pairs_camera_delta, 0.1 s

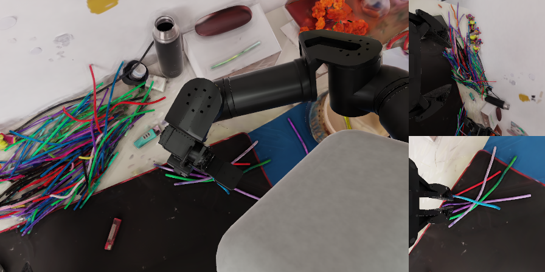R -39 76 896, 0 24 97, -53 82 -21, 15. L -383 239 650, -5 -62 78, 100 -7 1, 92. Camera 905, 0 -25 -97

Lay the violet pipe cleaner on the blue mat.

R: position x=+1 y=+2 z=+7 rotation rx=-0.1 ry=+0.1 rz=-0.1 grip=-1
